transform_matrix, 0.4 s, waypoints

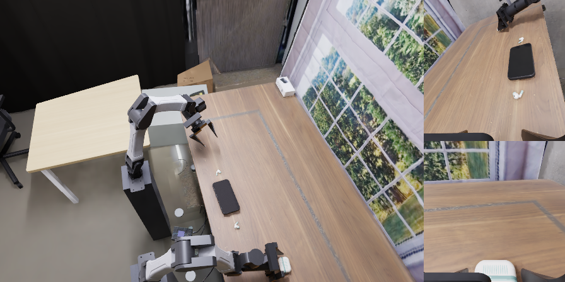R 539 -350 23, 96 -18 -24, -18 -98 0, 74. L 401 274 116, 39 -84 -37, -88 -22 -42, 74. Camera 191 -502 1197, 16 57 -80, 96 -27 0
right matrix: 0.233 -0.182 0.955 0.539 -0.038 -0.983 -0.178 -0.350 0.972 0.005 -0.236 0.023; gripper: 0.074
left matrix: -0.268 -0.882 0.386 0.401 -0.490 -0.220 -0.844 0.274 0.830 -0.416 -0.373 0.116; gripper: 0.074

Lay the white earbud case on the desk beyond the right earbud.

right matrix: 0.105 -0.182 0.978 0.501 -0.014 -0.983 -0.182 -0.342 0.994 0.006 -0.106 0.098
left matrix: -0.269 -0.882 0.386 0.401 -0.488 -0.221 -0.844 0.273 0.830 -0.416 -0.372 0.116
